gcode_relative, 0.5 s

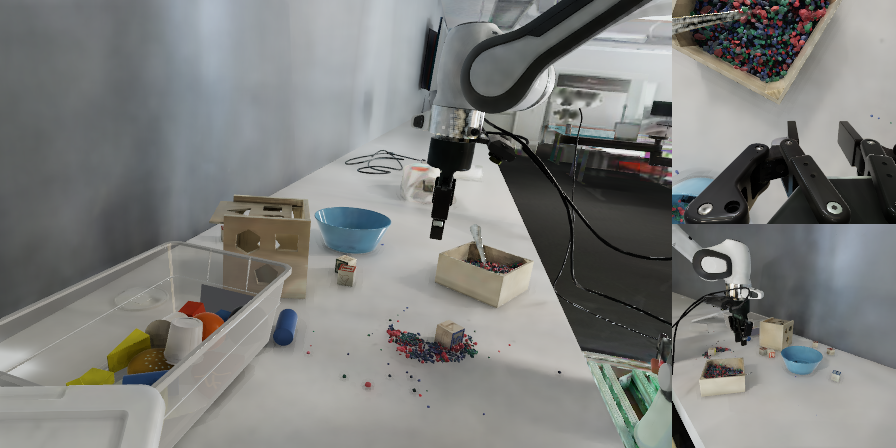R 383 -199 117, 2 0 -100, -1 100 0, 41. Camera 365 625 363, 23 -92 -30, -96 -27 9

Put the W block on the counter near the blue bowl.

G91 G1 X44.2 Y-0.1 Z-6.0 A0.2 B0.0 C19.4 S47.6
